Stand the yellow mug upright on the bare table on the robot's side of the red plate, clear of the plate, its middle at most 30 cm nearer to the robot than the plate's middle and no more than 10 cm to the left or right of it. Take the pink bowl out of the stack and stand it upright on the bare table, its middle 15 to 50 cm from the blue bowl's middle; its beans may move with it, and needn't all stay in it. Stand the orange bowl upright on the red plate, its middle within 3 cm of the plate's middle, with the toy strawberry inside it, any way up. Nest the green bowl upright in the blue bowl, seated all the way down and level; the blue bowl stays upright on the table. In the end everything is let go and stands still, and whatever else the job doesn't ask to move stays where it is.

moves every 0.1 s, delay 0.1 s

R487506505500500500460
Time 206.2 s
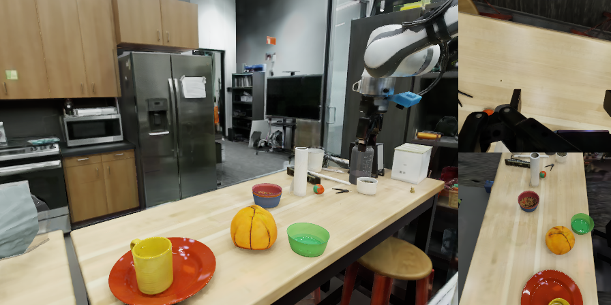C514 R605549451499600506431503428087e642466334

R475513511500500500460
R473513512500500500460
R467517514500501499460
R463518517501501498461
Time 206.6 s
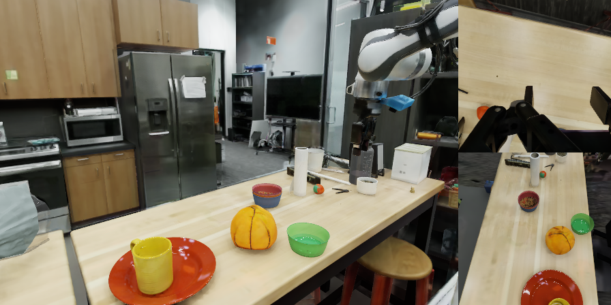C514 R599553453499600506432504427055e640464338

R459518520501502498471
R456518522501502498480
R456518523501502498490
R456519524501502497500
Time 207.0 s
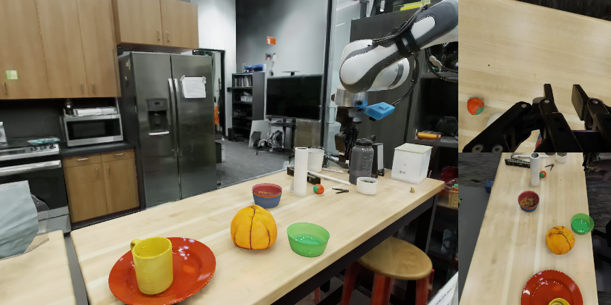C514 R587559457501600508432507427026e635462347

R456519524501502497500
R455519524501502497500
R455519525501502498500
R455519525501502498500
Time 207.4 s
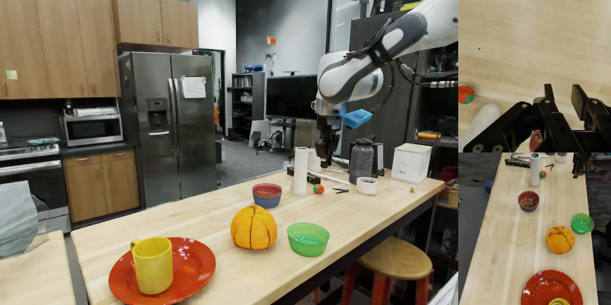C514 R575565462505599509432510427026e626461357

R455520525501502498500
R454520525502502497500
R454520525502502497500
R454520525502502497500
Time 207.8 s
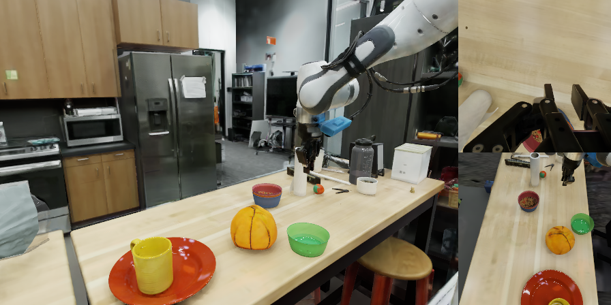C514 R562571468507599510432512428026e617462367

R456520526502501497500
R457520526502501496500
R457520527503501496500
R456520527503501496500
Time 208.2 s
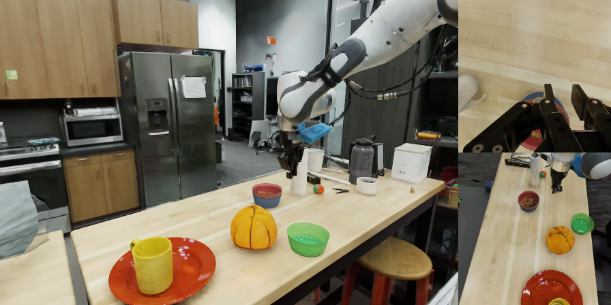C514 R550577473509599511432514428026e608465376

R456521527503501496500
R456521527503501496500
R459520526503502496500
R468515522502502497500
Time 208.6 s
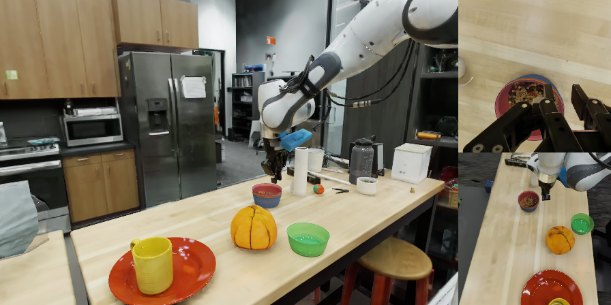C514 R538583478512598513433518428026e599469384

R473512519502501497500
R478509517
R480507514
R483506512
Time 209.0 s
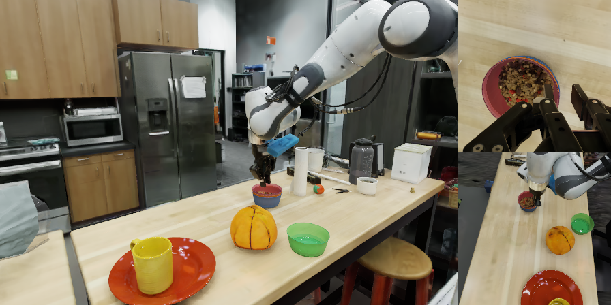C514 R530587482512598515433519428026e593474389

R486505510
R488504508
R490503507
R490503506
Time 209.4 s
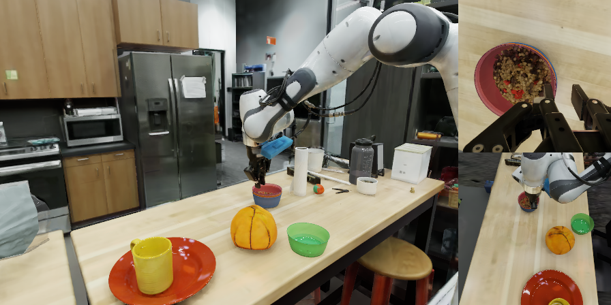C514 R526589484512598515433519428026e590477391

R491503506
R491503506
R494502505
R496500503
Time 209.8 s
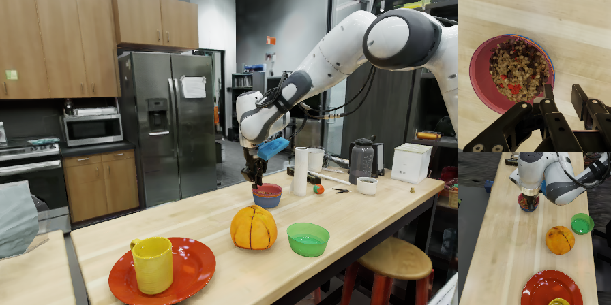C514 R524590485512598515433520428026e588478393

R498499502
R499498501
R500498501
hold
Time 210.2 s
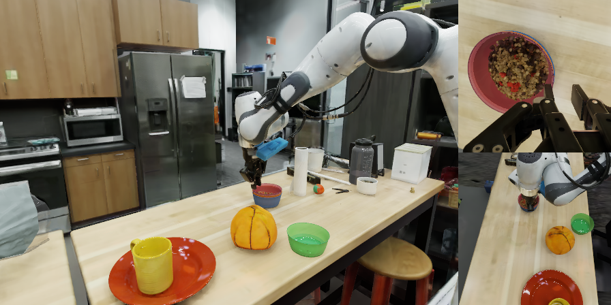C514 R523591486513598515433520429026e588479393

hold
hold
hold
hold
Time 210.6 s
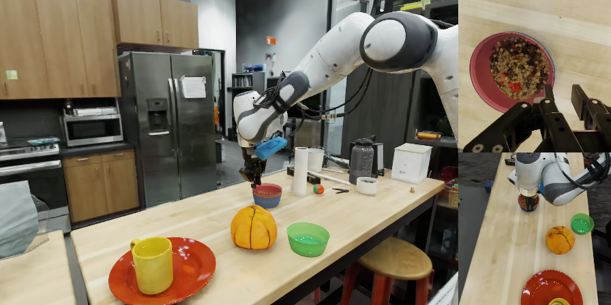C514 R523590486514598515432521429026e587479394

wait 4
R502506501
R503511502
R504515503
R504515504
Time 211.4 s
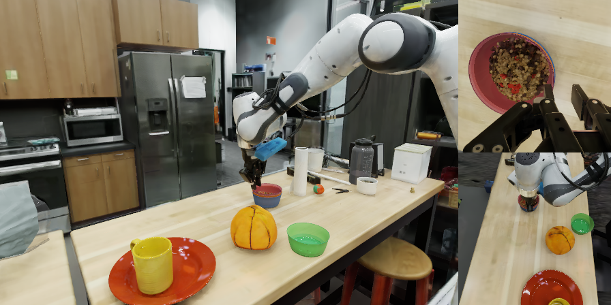C514 R524592486515598514433521429026e587480394

R504514506
R504512507
R504511507
R504511507
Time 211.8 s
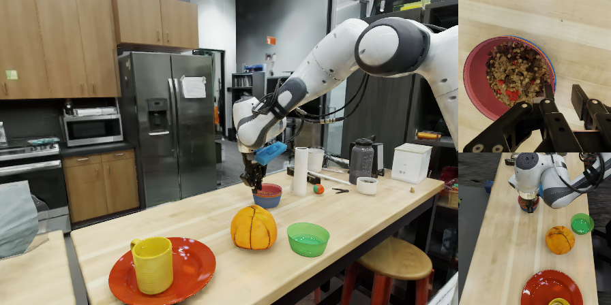C514 R525596486516598514433521429026e586481395

R504509506
R503507505
R503504505
R502502504
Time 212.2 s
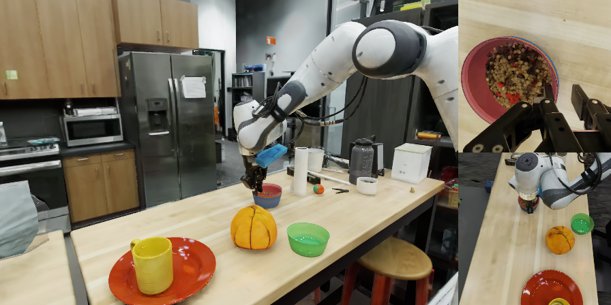C514 R525598487516598514433521429026e585482396

R502502504
R502502504
R503502503
R503502501
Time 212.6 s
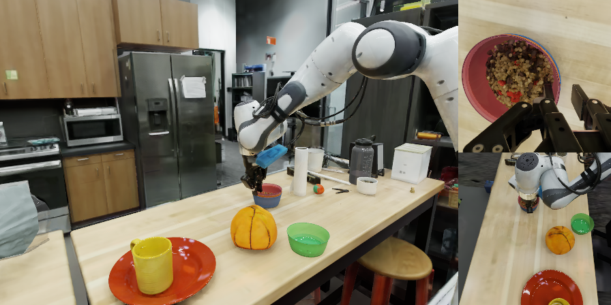C514 R525598488515598515432521430026e585482396

R502501499
hold
R500499498
R500498499
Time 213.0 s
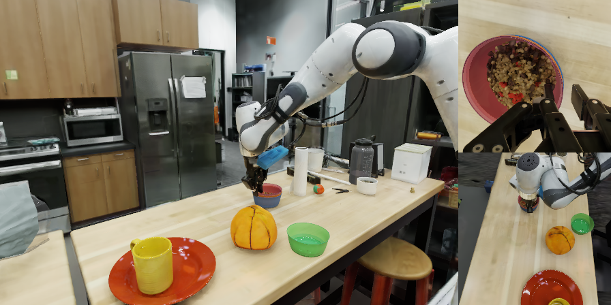C514 R525599488514598515432521430026e586482396

R500498499
R500498499
R500498499
R500498499
R500498499
R500497499
R500497499
R500498498
R500499498
